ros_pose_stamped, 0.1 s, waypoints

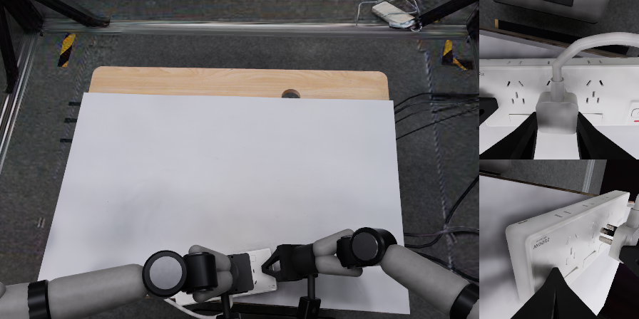R 287 -10 33, -11 74 -67, -13 65 75, 0. L 260 66 73, 2 0 -100, -18 98 -1, 33. Camera 197 -9 894, 36 7 -93, 5 -100 -6
right_pose: {position: {x: 0.2870, y: -0.0098, z: 0.0335}, orientation: {x: 0.081, y: -0.909, z: -0.408, w: 0.023}}
right_gripper: {position: 0.0000}
left_pose: {position: {x: 0.2604, y: 0.0659, z: 0.0727}, orientation: {x: -0.092, y: 0.996, z: -0.003, w: 0.008}}
left_gripper: {position: 0.0333}

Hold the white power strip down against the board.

right_pose: {position: {x: 0.2800, y: -0.0244, z: 0.0139}, orientation: {x: 0.072, y: -0.920, z: -0.383, w: 0.030}}
left_pose: {position: {x: 0.2596, y: 0.0633, z: 0.0743}, orientation: {x: -0.095, y: 0.995, z: -0.010, w: 0.006}}
left_gripper: {position: 0.0000}
